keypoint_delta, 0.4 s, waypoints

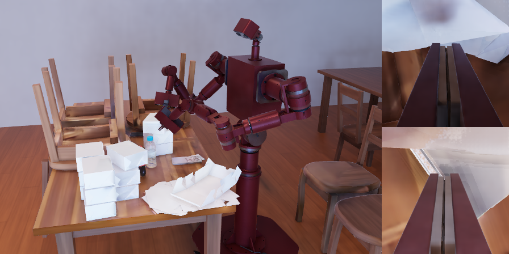R -157 723 2156, -16 93 -34, -98 -12 15, 0. L -163 713 1934, -49 65 59, 74 66 -11, 0. Camera 903, 0 34 94, 100 0 0

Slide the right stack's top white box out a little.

R499501493500499500500499500 L482510501506497507506497507
